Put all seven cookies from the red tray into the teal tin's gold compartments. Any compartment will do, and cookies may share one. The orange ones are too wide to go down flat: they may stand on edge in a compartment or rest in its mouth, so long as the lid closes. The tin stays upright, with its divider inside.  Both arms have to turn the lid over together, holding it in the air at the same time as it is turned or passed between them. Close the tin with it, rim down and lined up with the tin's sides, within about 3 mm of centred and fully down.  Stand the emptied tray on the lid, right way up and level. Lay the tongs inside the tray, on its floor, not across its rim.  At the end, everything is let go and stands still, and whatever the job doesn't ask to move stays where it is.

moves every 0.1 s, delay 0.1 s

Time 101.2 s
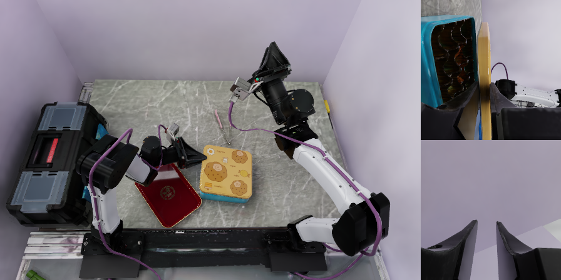C559 R538620398460462584515407465024 L499716363593511534512401498014

L502494507504499498490
L501494505503499499490
L500496502
hold
hold
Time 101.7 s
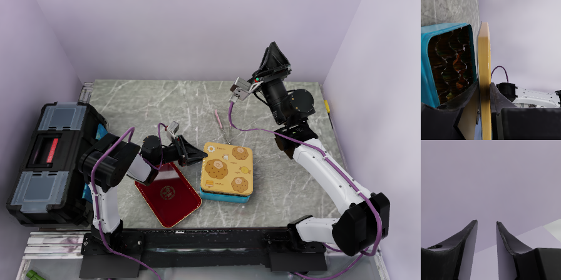C559 R538620398460462584515407465024 L499715365593508536511401494014

hold
R500520497490498501540 L503501499501502499490
R500540494480497502540 L506503498502504498490
R501565484468494503535 L505508499502503498490
R504580473460493504508 L503513499
R506585464457493505505 L501515496
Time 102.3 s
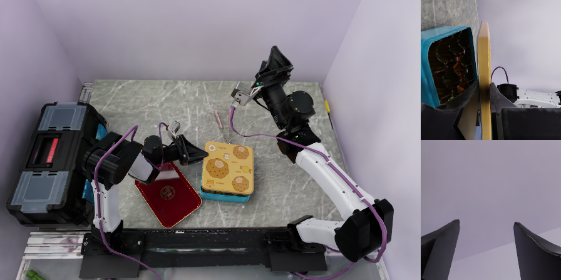C559 R539630396459476588515403481068 L500717366593507536510401492014

R504588460456492506500 L501513496499502500490
R501583465459492505500 L501510496
R498578470463492504500 L501508497
R496570474467491503500 L501506497
R495564474470491503500 L500506497
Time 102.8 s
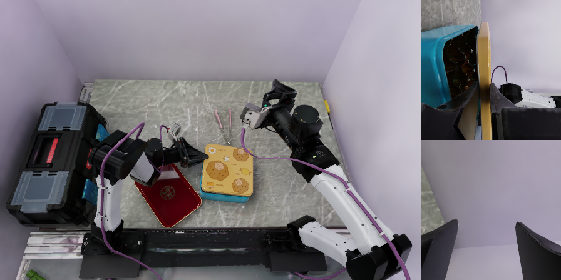C559 R543652384455511588521405522070 L501720366593507536510401492014

R497568469467491504500 L500506497
R498572464463490505500 L500506497
R499573463463491506500 L500506496
R499570463464491506500 L500506496
R497562465468491506500 L500506497
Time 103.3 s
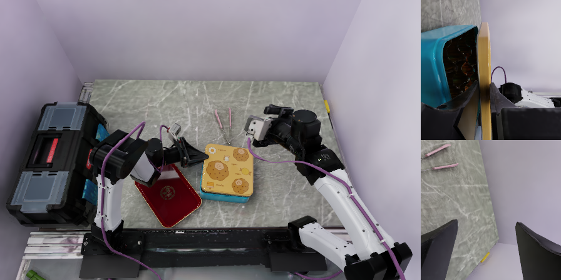C559 R545673375449539576521419555070 L501720366593506535509401492014

R495553467472491506500 L500506497
R494556464470490506500 L500505497
R494565460466489506500 L500502498
R496576456460489507500
R497583452456488507500
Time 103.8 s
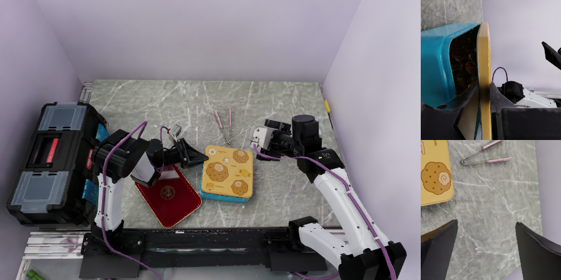C559 R546691367444559558520442579070 L501722366594507534510401493014

R497578454458489507500
R497569456462489508500
R495550463471492507500
R495536470478494507500
R492518477486495507500
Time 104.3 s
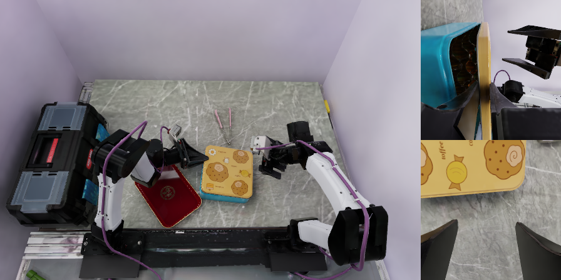C559 R550717356440576525517482597070 L501722366594507534510401493014

R492509481491495507500
R492505482493496506500
R492504483494496506500
R492504483494497506500 L500498500
R492504483494497506500 L500498500
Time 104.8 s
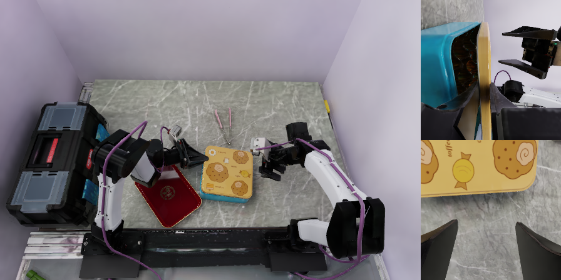C559 R549719355439577520515486598070 L501722365594508534511401494014

R493503485494497505500 L500497500
R495500490496498504500 L500497500
R497499495498499502500 L500498500
R499499498 L500498500
L500498500
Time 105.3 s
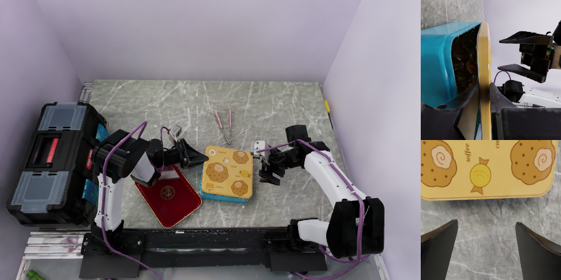C559 R548720351435575514513493599070 L501722365594508534511401494014

L500498500
L500498500
L500498500
R500509504500500499500 L500498503500499500490
R499518507498501499500 L499499505500498500490
R498526506496502499500 L499499507
R496531506495503498500 L499500508499497500490
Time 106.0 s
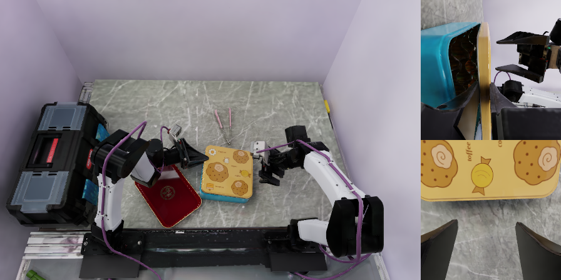C559 R548722351435575513513495599070 L501722366594507534510401493014

R497523504496503498500 L499500507499497500490
R497515504497502498500 L500500507
R498508505 L500500507
R499506504 L500500506
R500504504 L500500506
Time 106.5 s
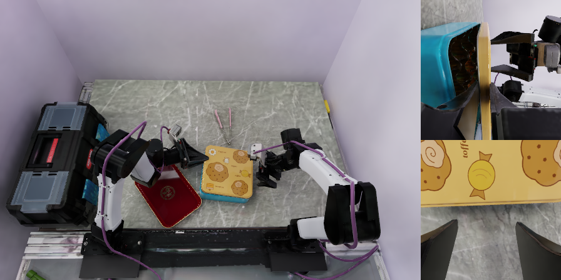C559 R547729351435576509515501599070 L501722366594507534510401493014

R500503504 L500500507
R500504503 L500500506
R500504503 L500500505
R501503503 L500500505
R502503503 L500499504
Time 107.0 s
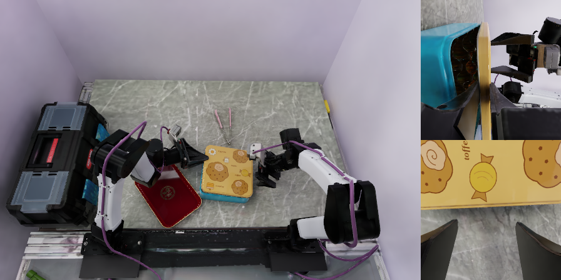C559 R546729351435576509515501599070 L501722366593508535510401495014

R502502502 L500499503
R501501502 L500500502
hold
hold
hold
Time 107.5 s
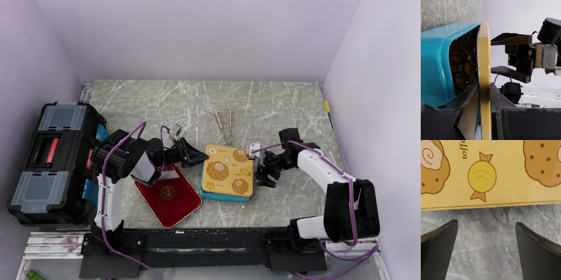C559 R547730351437577510516501599070 L501721366593508535510401494014

hold
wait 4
R499499499500496500500 L500500500501500500514
R497499498499491500500 L500500500501500500508
R495499500499492500500 L500500500501500500507
R493497502500495501500
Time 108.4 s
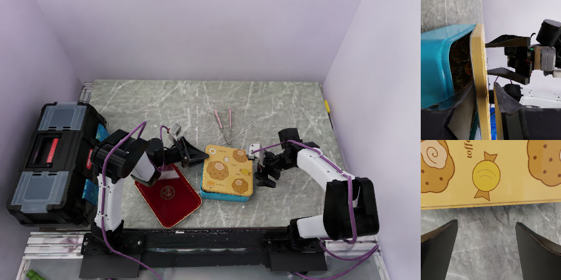C559 R547731351437578507514502599070 L501721367593508536510401494023

R491496501501497501500 L490499494499499501500
R490495501 L479499490497497501500
R489495502 L470498486496495502500
R490495504 L465496485495494502500
R490496505 L471495487497495502500
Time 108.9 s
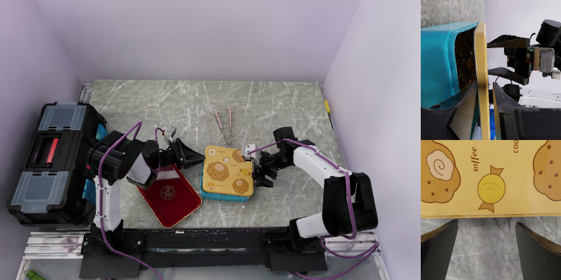C559 R544731351437578504509502600070 L496721365591509540511401497022

R490496506 L477498488497496502500
R490496505 L486504489496499502500
R491496505 L491509490495500502500
R494496505 L495510492495501502500
R497497505 L496510491495501502500
